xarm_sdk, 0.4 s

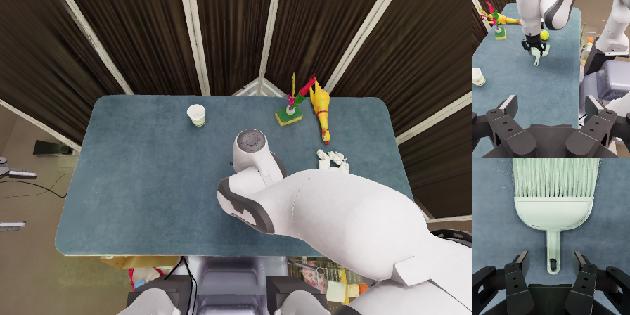R 450 -56 64, 0 -1 -100, -100 -2 0, 54. L 292 378 439, 10 -71 -70, -99 -14 0, 85. Camera 224 -16 849, 37 -1 -93, 1 -100 1
right.set_servo_cartesian([449.9, -55.8, 63.8, -179.9, -0.3, -88.6])
right.set_gripper_position(537)
left.set_servo_cartesian([292.3, 377.6, 439.3, 179.9, -45.9, -81.8])
left.set_gripper_position(849)

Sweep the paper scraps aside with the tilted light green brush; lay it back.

right.set_servo_cartesian([447.5, -58.0, 146.0, -180.1, -0.2, -88.7])
right.set_gripper_position(846)
left.set_servo_cartesian([292.2, 377.8, 439.2, 179.9, -46.0, -81.7])
